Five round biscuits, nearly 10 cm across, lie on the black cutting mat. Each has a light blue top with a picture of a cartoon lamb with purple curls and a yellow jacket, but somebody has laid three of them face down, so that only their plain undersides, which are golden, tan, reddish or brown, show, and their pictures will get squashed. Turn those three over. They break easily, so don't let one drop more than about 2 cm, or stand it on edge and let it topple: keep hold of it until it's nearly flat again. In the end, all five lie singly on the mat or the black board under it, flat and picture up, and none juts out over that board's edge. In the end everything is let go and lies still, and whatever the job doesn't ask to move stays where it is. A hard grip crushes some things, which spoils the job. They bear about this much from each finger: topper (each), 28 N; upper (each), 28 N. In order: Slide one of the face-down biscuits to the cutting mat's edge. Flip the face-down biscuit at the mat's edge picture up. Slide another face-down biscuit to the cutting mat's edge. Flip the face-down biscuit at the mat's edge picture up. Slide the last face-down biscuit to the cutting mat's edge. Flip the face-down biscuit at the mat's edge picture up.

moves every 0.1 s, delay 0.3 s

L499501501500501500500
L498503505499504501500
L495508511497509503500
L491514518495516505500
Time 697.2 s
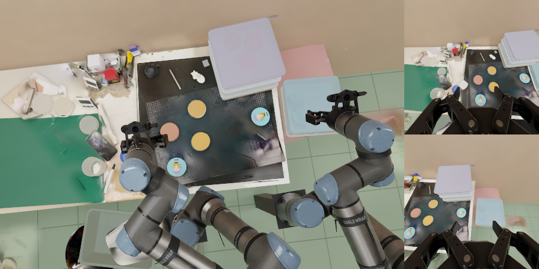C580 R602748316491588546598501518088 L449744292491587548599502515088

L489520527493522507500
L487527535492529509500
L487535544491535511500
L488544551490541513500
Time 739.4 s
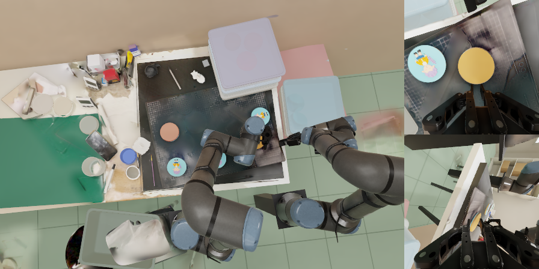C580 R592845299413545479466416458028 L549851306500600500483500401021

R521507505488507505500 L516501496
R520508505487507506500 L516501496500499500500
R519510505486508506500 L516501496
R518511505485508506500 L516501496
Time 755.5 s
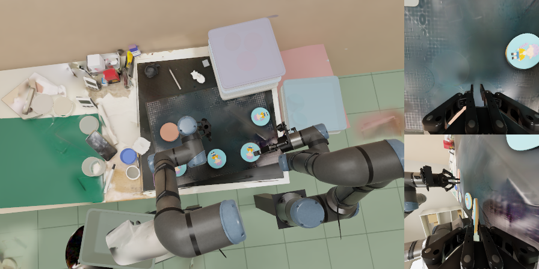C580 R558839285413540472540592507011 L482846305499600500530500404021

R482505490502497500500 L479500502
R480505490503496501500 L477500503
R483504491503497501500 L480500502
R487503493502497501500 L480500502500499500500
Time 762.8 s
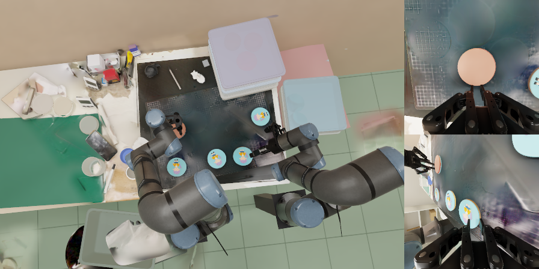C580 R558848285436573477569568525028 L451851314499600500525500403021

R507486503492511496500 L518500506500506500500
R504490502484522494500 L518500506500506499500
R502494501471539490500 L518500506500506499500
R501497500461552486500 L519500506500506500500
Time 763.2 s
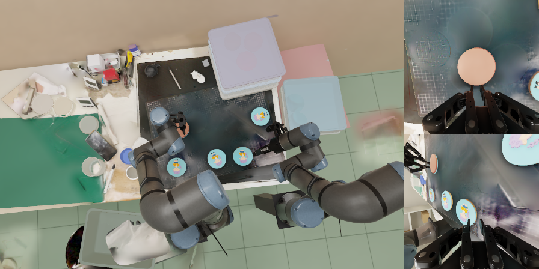C580 R561845287441578479574562526028 L455851316499600500520500402021

R501499500453562484500 L519500505500506500500
R501499500449569482500 L519500505500506500500
R500500500446572481500 L519500505500506500500
R500500500444575481500 L519500504500506500500
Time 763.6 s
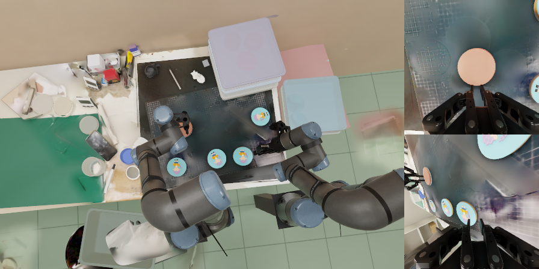C580 R562843287442578479581558492028 L459851317500600500515500401021

R500500500443576480500 L519500504500506500500
R500500500442578480500 L519500504500506500500
R500500500445573481500 L519500504500505500500
R500500500449569482500 L519500503500505500500
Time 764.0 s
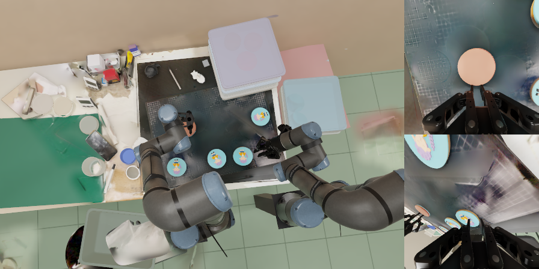C580 R562843287442579479566530431028 L464851318500600500510500401021

R505500502458556487500 L519500503500505500500
R511500504467542493500 L519501503500505500500
R516499506476530498500 L519500503500505500500
R516500506484519501500 L516500502500504500500
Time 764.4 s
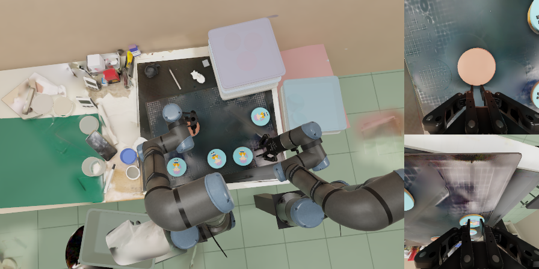C580 R562843287442578479526493404028 L468851319500600500506500400021

R517500506487514502500 L516500502500504500500
R518500506489512503500 L517500502500504500500
R520500507490511504500 L518500502500504500500
R517500506492509503500 L516500501500504500500
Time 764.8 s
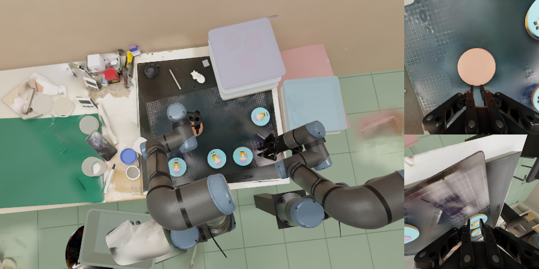C580 R565843288439577479491467406028 L472851320500600500502500400021

R518500506492509504500 L516500501500504500500
R519500506491509504500 L517500501500504500500
R521500507490509504500 L518501501500504500500
R518500506492508503500 L515501501500503500500
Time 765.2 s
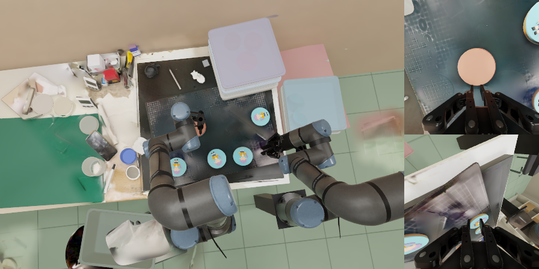C580 R570843290435573478482458411028 L476851321500600500499500400021

R518500506491508503500 L516501501500503500500
R519500506491508504500 L516500501500503500500
R520500507490509504500 L517500501500503500500
R517500506492508504500 L515500500
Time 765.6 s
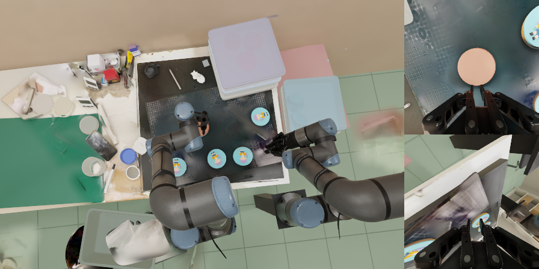C580 R574843291431569478477451416028 L480851321500600500496500400021

R518500506491508504500 L516500500500503500500
R519500506491508504500 L517500500500503500500
R521501507490509504500 L518500500500504500500
R518501506491507504500 L515500500500503500500
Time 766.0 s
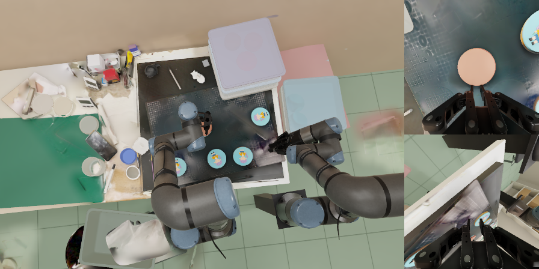C580 R578843293428566478474445421028 L483851321500600500493500400021

R518501506491508504500 L516500499
R519501506490508504500 L516500499500503500500
R520501507489508504500 L518500499
R517501506491507504500 L515500499
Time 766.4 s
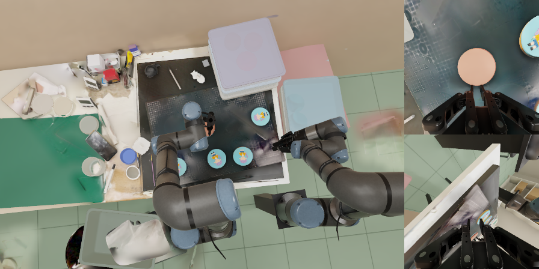C580 R583843294424562478470438428028 L487851321500600501491500400021

R518502506490507504500 L516500499500503500500
R519502506490508504500 L517500499
R520502507488509505500 L518500499500503500500
R518502506490507504500 L515500499
